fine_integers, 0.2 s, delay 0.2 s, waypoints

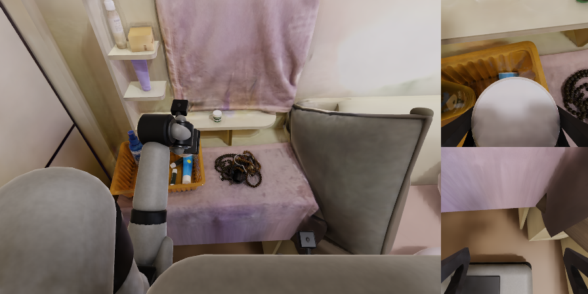R 283 -163 -112, 67 -1 -74, -1 -100 0, 89. L 534 171 118, 62 -4 -78, -7 -100 0, 62. Base. Camera 65 62 589, 70 0 -72, 0 -100 0
28259,-16262,-11248,29280,-171,11296,8934,53414,17106,11836,29399,-1067,10330,6213,0,0,0

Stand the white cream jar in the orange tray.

28262,-16273,-11244,29260,-170,11356,8934,50470,19950,9414,29702,657,10362,2102,-11,0,9
